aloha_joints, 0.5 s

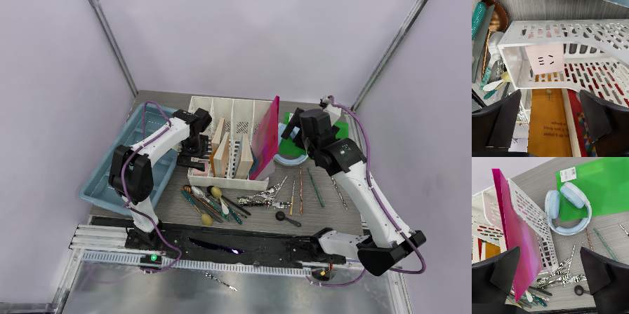R joints 32 69 84 -53 30 41, 302 -191 330, 84 -5 -54, -24 -93 -28, 90. L joints -24 101 84 -72 -6 -115, 304 152 128, 5 8 -100, 100 0 5, 86. Camera -185 -2 978, 51 2 -86, 7 -100 2
[-0.426, 1.761, 1.463, -1.259, -0.106, -2.000, 0.95, 0.559, 1.207, 1.463, -0.922, 0.518, 0.712, 0.99]

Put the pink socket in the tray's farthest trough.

[-0.430, 1.787, 1.459, -1.254, -0.123, -2.022, 0.94, 0.559, 1.207, 1.463, -0.922, 0.518, 0.712, 0.99]
